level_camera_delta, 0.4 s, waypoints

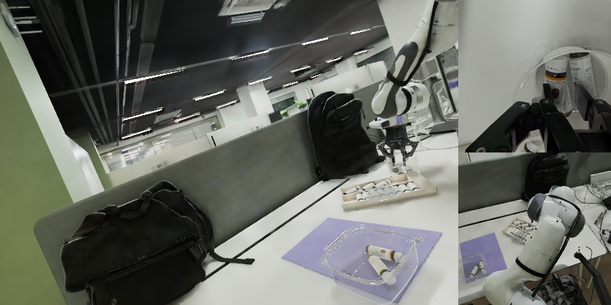R 628 358 945, -12 98 14, 66 18 -73, 32. Camera 411, -2 6 100, 93 37 0

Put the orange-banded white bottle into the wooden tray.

R495511504502501501499
